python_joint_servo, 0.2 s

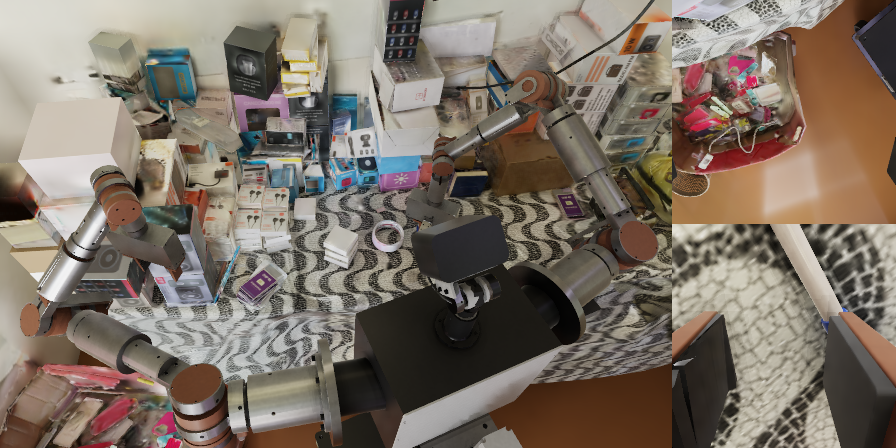R joints 20 80 -59 -85 128 41 -70, 424 -273 30, 0 0 -100, 78 63 1, 31. L joints -158 -41 122 -119 -99 130 -36, 381 461 322, -1 -2 -100, -66 -75 2, 72. Camera -287 303 1210, 57 -22 -79, -37 -93 -1
right.servo_j([0.353, 1.390, -1.024, -1.484, 2.241, 0.711, -1.230])
right.gripper.move(0.031)
left.servo_j([-2.764, -0.709, 2.129, -2.071, -1.731, 2.270, -0.636])
left.gripper.move(0.072)

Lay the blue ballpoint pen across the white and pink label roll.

right.servo_j([0.352, 1.390, -1.016, -1.487, 2.231, 0.714, -1.262])
